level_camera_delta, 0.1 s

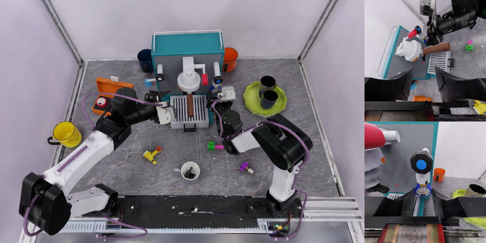R 115 786 582, -11 -15 98, 99 0 11, 46. L -57 698 475, 84 24 48, 19 69 -70, 60. Camera 952, -2 87 49, 100 2 0

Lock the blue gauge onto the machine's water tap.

R499500499500499500454 L500500500500500500501
